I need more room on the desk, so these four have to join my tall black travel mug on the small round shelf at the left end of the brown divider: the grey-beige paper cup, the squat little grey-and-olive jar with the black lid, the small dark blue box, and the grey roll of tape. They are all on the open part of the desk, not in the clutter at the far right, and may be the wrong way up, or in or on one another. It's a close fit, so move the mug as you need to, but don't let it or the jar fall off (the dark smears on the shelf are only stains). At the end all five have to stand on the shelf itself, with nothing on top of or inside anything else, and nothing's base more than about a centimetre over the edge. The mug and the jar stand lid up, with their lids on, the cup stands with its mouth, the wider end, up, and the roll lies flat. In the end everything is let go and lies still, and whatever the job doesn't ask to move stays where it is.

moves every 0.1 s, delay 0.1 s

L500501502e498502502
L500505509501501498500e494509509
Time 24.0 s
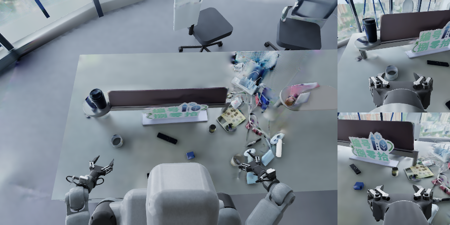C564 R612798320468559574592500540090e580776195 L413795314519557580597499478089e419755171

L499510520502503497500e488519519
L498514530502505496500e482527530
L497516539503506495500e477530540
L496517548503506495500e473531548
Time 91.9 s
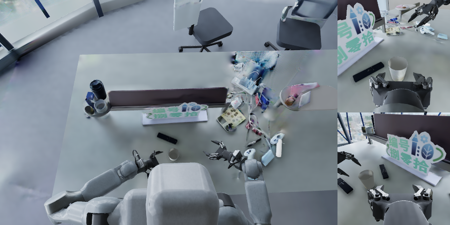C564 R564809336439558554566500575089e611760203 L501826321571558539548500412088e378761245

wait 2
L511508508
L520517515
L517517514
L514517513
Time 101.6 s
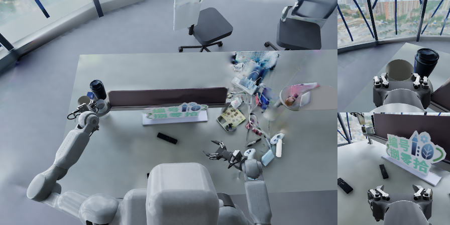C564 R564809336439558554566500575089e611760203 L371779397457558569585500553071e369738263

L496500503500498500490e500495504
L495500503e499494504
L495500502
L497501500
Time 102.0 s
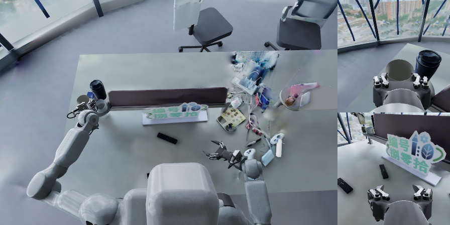C564 R564809336439558554566500575089e611760203 L370779398455558568584500555071e369737265

hold
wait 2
L492507512
L485513523
L481516526
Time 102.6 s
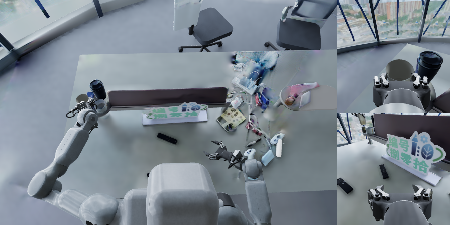C564 R564809336439558554566500575089e611760203 L367781403456557569584500554071e370738267

L481520524
L482523523
L487519516
L492522509
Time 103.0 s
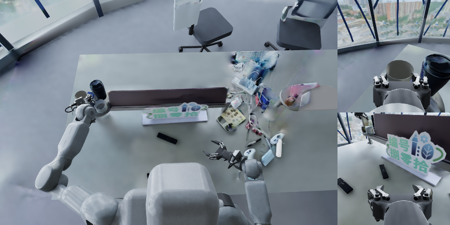C564 R564809336439558554566500575089e611760203 L361787412456557569584499554071e374741273

L494527506
L497529502e504501506
L499525499e502501504
L500517499
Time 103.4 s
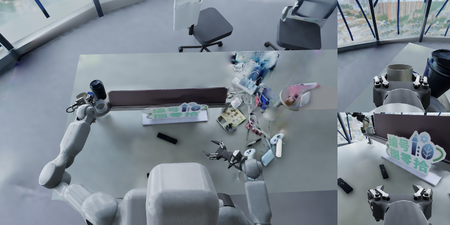C564 R564809336439558554566500575089e611760203 L359796414456558568584500555070e376742276

L500511501
L501509500500500500517
L501505500500500500517
L501503500500500500513
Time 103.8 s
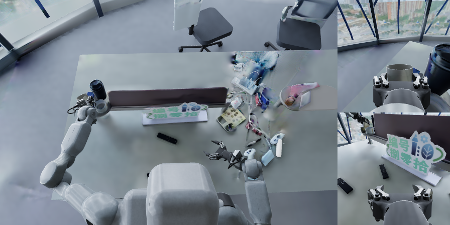C564 R564809336439558554566500575089e611760203 L359798414455557569584499555082e376742276

L501503500
L501503500
hold
hold
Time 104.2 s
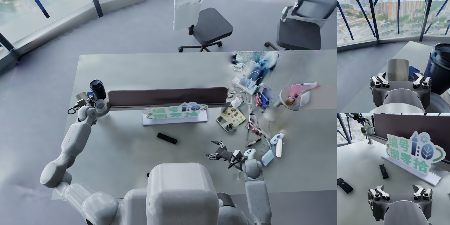C564 R564809336439558554566500575089e611760203 L359798414455557569584500555085e376742276

L504496494
L507491489
L512483482
L516478477
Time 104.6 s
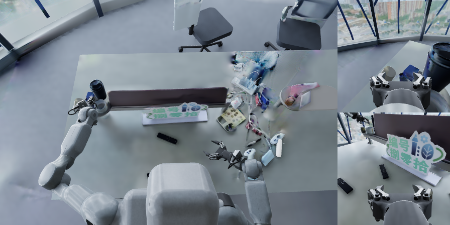C564 R564809336439558554566500575089e611760203 L361796410455558568583500555085e374741272

L521470474
L522463472
L519454477
L515450483
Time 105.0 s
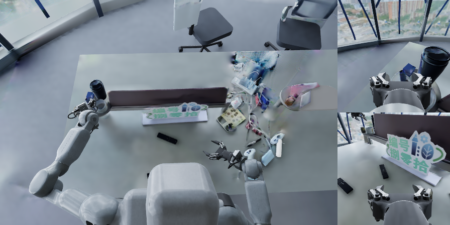C564 R564809336439558554566500575089e611760203 L368783399455558568583500556085e369737266

L509466493
L503485499
hold
hold
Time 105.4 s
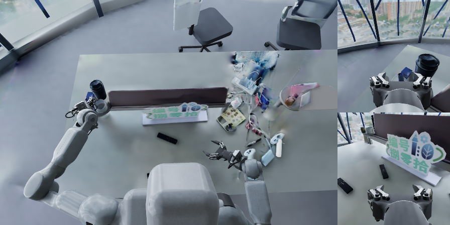C564 R564809336439558554566500575089e611760203 L370774397455557569584499555085e368734264

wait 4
L500499502e501501501
L501498505501501500500e501502500
L501496510504503499500e501504499
L502495514506505499500e501506497
L501496515506506499500e502508496
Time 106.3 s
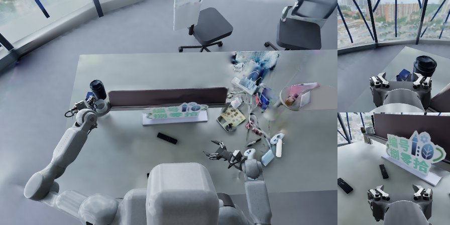C564 R564809336439558554566500575089e611760203 L371772400459554573586497551086e368735263

L502494518507507499500e502509496
L502494518508508499500e502511495
L502494517508509499500e503512493
L500494516508510500500e503512492
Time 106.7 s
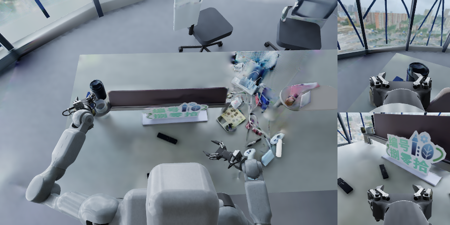C564 R564809336439558554566500575089e611760203 L372768408469545584592491539086e369739261

L500494514508511500500e503513491
L499497510508511501500e503514489
L499499505507512502500e503514487
L499504500505513502500e503513486
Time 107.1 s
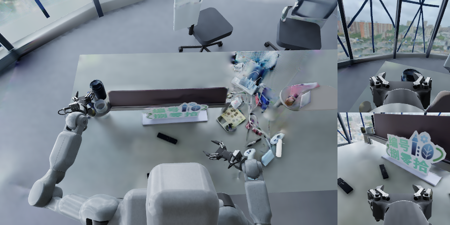C564 R564809336439558554566500575089e611760203 L374765413485534593598490520086e370744256

L497507496504513503500e503513486
L495512491502512503500e504513485
L495517486500512503500e504512485
L494521482499513504500e504511484
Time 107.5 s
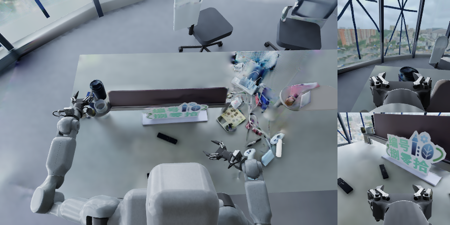C564 R564809336439558554566500575089e611760203 L374768410503530595600495499086e371749250

L493525477497512504500e504510484
L491529473496511504500e503509483
L492530470495511503500e503508484
L491532468494510503500e503508484
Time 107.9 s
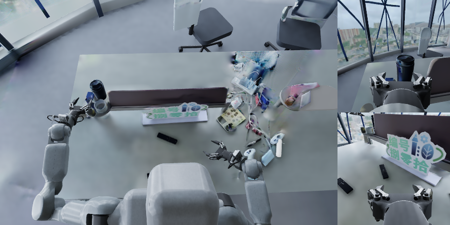C564 R564809336439558554566500575089e611760203 L373778399518536591598500480086e372752244

L490530468494509503500e503506485
L491529468493508502500e503505486
L491527469493506501500e503505488
L492524472494505501500e502504489
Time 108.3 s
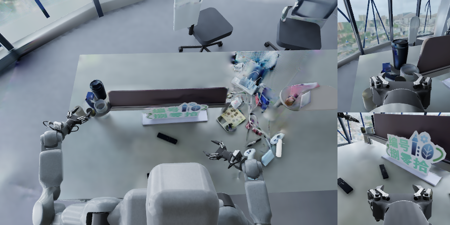C564 R564809336439558554566500575089e611760203 L370789386528545585595502468086e373754239

L494520476495504500500e502503491
L495514482496503500500e502502493
L496510489e501502496
L498505495e501501498
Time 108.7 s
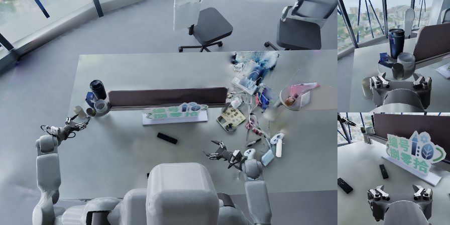C564 R564809336439558554566500575089e611760203 L368795379532550581593500463086e373754236

L500504498
L501503499
L501502499
L500502499
L500502499
L500502499
hold
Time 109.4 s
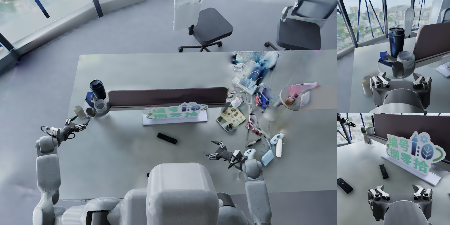C564 R564809336439558554566500575089e611760203 L368795378532550580593500463086e374755236

hold
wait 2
L503508512
L507515525
L507513524
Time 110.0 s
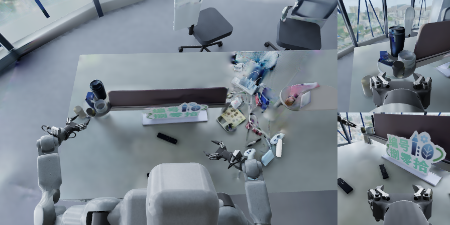C564 R564809336439558554566500575089e611760203 L369799383532550580593500463086e375756239

L505510521500500500495
L504510520500500500495
L506508516
L504506512
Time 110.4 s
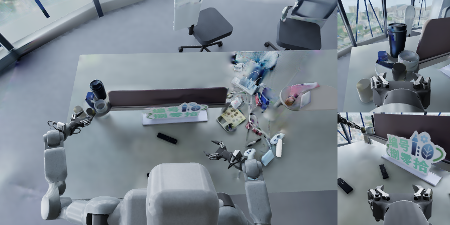C564 R564809336439558554566500575089e611760203 L372804390532550580593500463081e377759248

L503505512
L504504510
L503503508
L502502507
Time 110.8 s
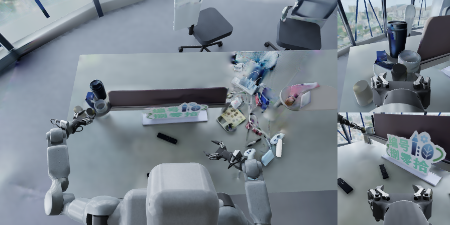C564 R564809336439558554566500575089e611760203 L373806393532550580593500463081e379761251

L501502507
L500501505
L500499503500500500460
L500499502500500500460
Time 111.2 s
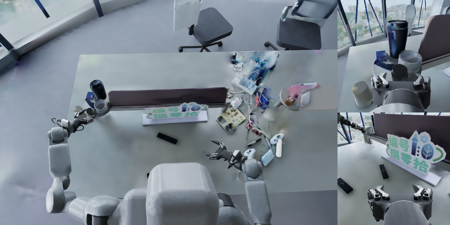C564 R564809336439558554566500575089e611760203 L373807395532550580593500463071e379761253

L500499501500500500460
L500499501500500500479
L500499501500500501485
L500499501500500501485
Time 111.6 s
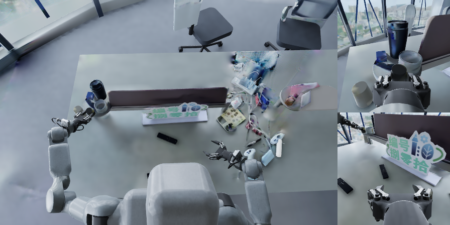C564 R564809336439558554566500575089e611760203 L373806395532551580593500463046e379761253

L500499500500500500485
L500495500
L500491500
L500492500
L500494501
L500497500
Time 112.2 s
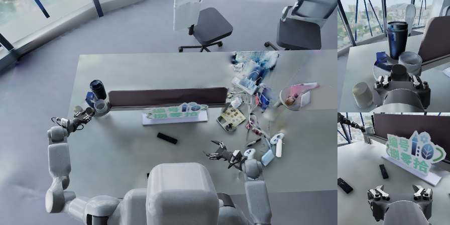C564 R564809336439558554566500575089e611760203 L373805395532551580593500463046e379760253

L500497500
L500497500
L500497500
L500498500
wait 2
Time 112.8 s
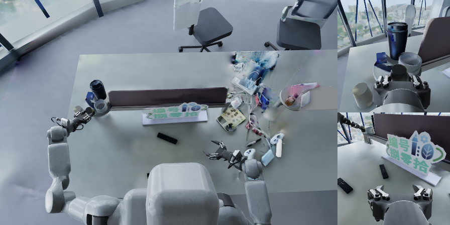C564 R564809336439558554566500575089e611760203 L373804395532551580593500463046e379759256

hold
L499500506500506500490
L499501512500513500490
L494503513500510501490
L495508509500505500490
L499509504500502499519
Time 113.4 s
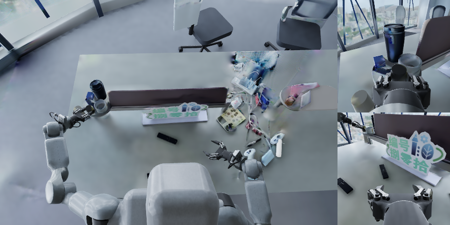C564 R564809336439558554566500575089e611760203 L373805399544550575586501449046e379757264

L499505502499500500519
L500501501500500500515
L501502500500500500505
L501502500
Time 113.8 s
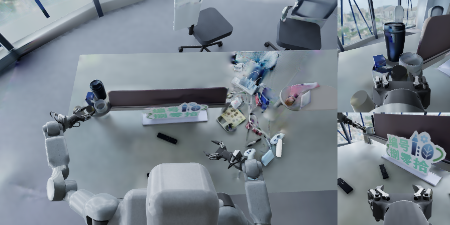C564 R564809336439558554566500575089e611760203 L373805399544550575586500449064e380756266

L501503499
L501503500
L497498494
L492493487
L484484477
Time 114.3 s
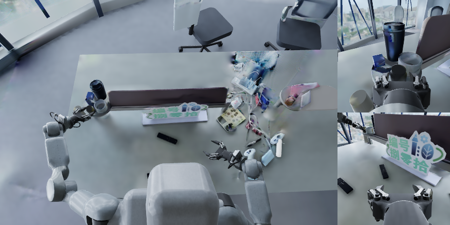C564 R564809336439558554566500575089e611760203 L372805397544550575586500449064e378756262

L481478470
L479472465500501501505
L478468462500501501505
L478463463500500501513
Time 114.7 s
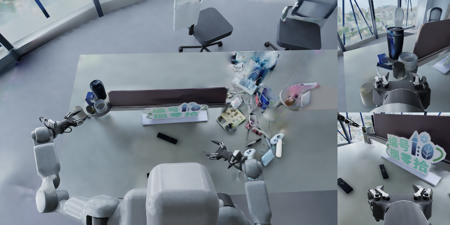C564 R564809336439558554566500575089e611760203 L363794383544550575586500449068e372750250

L480462464500500501511
L481461465500501500517
L480462464500501500512
L487478479500500501507
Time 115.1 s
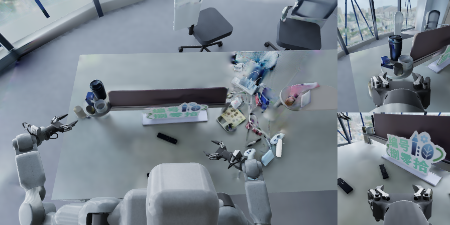C564 R564809336439558554566500575089e611760203 L355778369544549575586500449087e366741238

L497494493
L502501499
hold
hold
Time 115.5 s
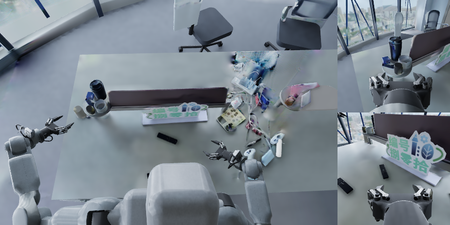C564 R564809336439558554566500575089e611760203 L354777367544550574586500449088e365739235

L499501502e501501501
L495507508501496499500e503507502
L490515514502491499500e506515502
L486524519502487499500e510523503
L484528524503484499500e513528505
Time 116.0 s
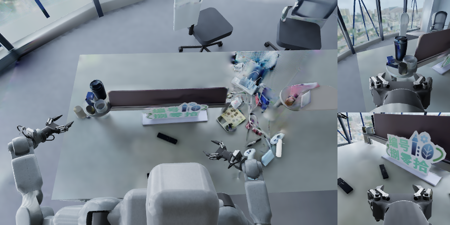C564 R564809336439558554566500575089e611760203 L350783372535548580592501460088e368744236

L483531527503482498500e516532508
L484538527502481498500e520535510
L484541526502479498500e523536512
L487544524501478498500e526536514
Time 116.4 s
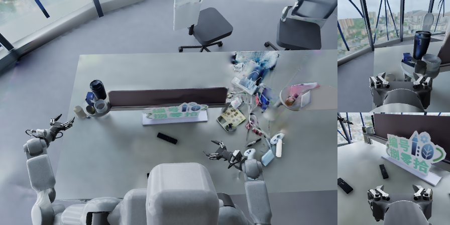C564 R564809336439558554566500575089e611760203 L341797383510544589599500488088e376757240

L492546522500479499500e528534516
L497544520499480499500e530532518
L502542516498481499500e531529519
L506537513497483499500e530525518
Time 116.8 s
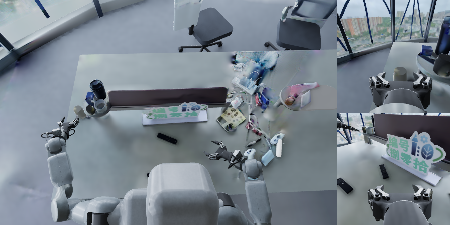C564 R564809336439558554566500575089e611760203 L338816391483546587598499520088e387770246

L509533511497486499500e529521518
L511526509498488500500e526517516
L511522506497490500500e522513513
L510515505498493500500e516509510
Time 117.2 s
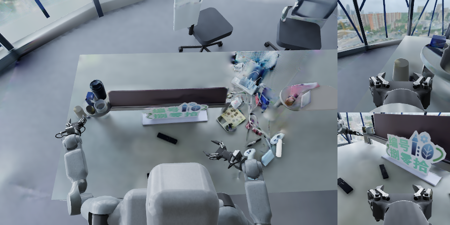C564 R564809336439558554566500575089e611760203 L342828394467550580593500538088e397778252

L505506504499496500500e510505507
L502503501e504502503
hold
hold
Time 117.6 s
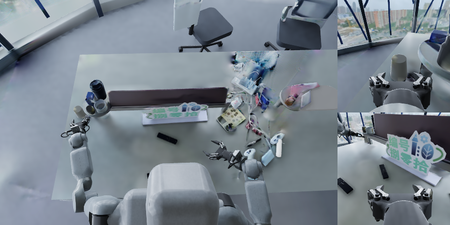C564 R564809336439558554566500575089e611760203 L344830395465551579591500541088e401780256

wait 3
L494505514505499502500
L489510527510500504500
L495516520506500502500
L492518516
